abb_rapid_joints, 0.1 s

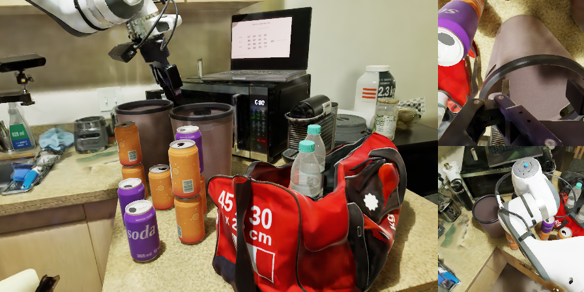R joints 9 -10 12 -122 -8 129 39, 547 185 300, 31 -4 -95, 21 98 3, 66. Camera 95 -487 438, 63 70 -33, 73 -68 -5
MoveAbsJ [8.8,-9.5,12.1,-122.3,-8.4,129.2,38.7], vmax, fine, tool0;
g_MoveTo 65.8;

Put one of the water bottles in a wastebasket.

MoveAbsJ [6.3,-8.1,7.6,-119.9,-5.1,125.1,30.7], vmax, fine, tool0;
g_MoveTo 65.9;
